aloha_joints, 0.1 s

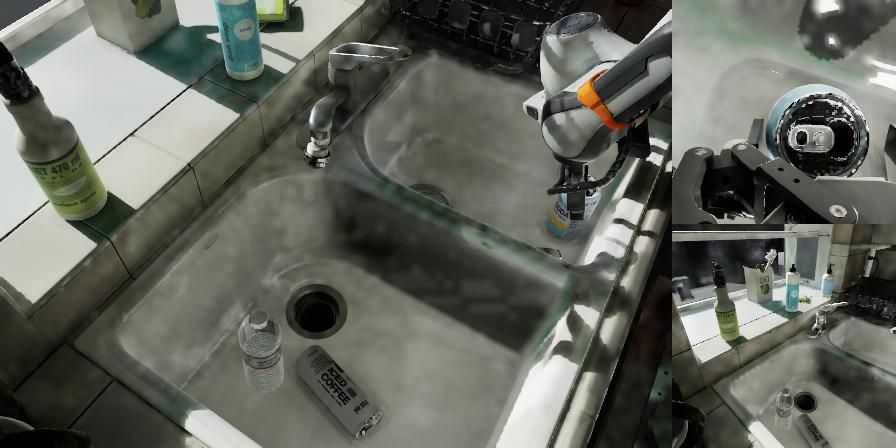R joints -25 10 -14 -143 -18 139 -40, 286 -289 -102, -34 -7 -94, -26 96 2, 88. Camera 305 477 668, 33 -50 -80, -84 -55 0
[-0.430, 0.176, -0.243, -2.493, -0.322, 2.431, -0.694, 0.99]

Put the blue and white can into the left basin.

[-0.433, 0.202, -0.249, -2.484, -0.333, 2.460, -0.677, 0.73]
